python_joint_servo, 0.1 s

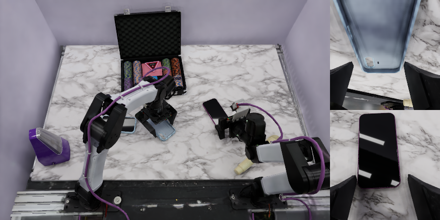R joints 8 81 11 43 -13 -6, 307 -225 23, 83 34 -45, 37 -93 -1, 86. L joints -36 120 90 -60 2 -76, 286 47 26, -4 -2 -100, 64 -77 -1, 86. Camera -162 45 954, 50 -1 -87, -2 -100 0
right.servo_j([0.132, 1.412, 0.188, 0.747, -0.221, -0.112])
right.gripper.move(0.086)
left.servo_j([-0.628, 2.097, 1.567, -1.047, 0.039, -1.327])
left.gripper.move(0.086)

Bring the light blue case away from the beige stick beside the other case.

right.servo_j([0.124, 1.386, 0.187, 0.710, -0.204, -0.123])
right.gripper.move(0.087)
left.servo_j([-0.557, 1.977, 1.543, -1.109, 0.039, -1.398])
left.gripper.move(0.087)
